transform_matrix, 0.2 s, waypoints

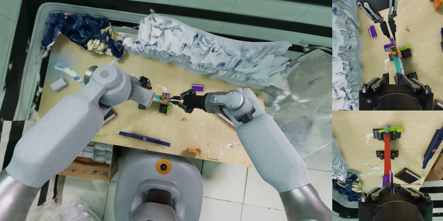R 565 16 270, 3 73 -68, -100 5 1, 8. L 585 108 299, 16 -19 -97, -94 28 -21, 17. Camera 473 15 987, 6 2 -100, 15 -99 -1
right matrix: -0.039 -0.999 0.028 0.565 -0.680 0.047 0.731 0.016 -0.732 0.010 -0.681 0.270; gripper: 0.008
left matrix: -0.307 -0.939 0.156 0.585 -0.942 0.277 -0.190 0.108 0.135 -0.205 -0.969 0.299; gripper: 0.017

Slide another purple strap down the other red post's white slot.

right matrix: -0.039 -0.999 0.028 0.564 -0.681 0.047 0.731 0.016 -0.731 0.009 -0.682 0.260; gripper: 0.001
left matrix: -0.307 -0.939 0.156 0.585 -0.942 0.277 -0.190 0.108 0.135 -0.205 -0.969 0.298
